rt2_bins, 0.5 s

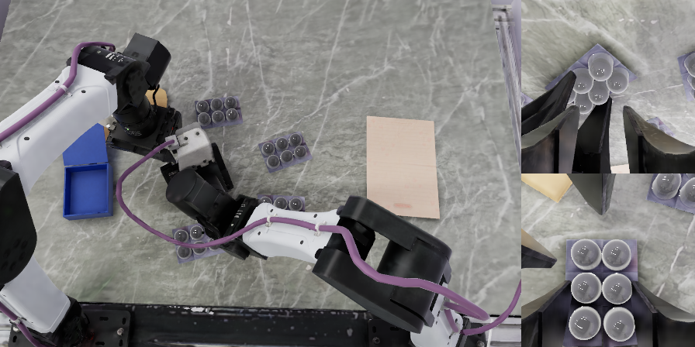R 292 116 32, 76 41 -51, 48 -88 1, 50. L 316 153 84, 1 -1 -100, 97 -25 2, 37. Camera 15 -10 833, 33 0 -94, 3 -100 1

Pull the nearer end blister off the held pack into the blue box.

0 128 128 128 128 128 128 122 128 128 123 127 128 128 145
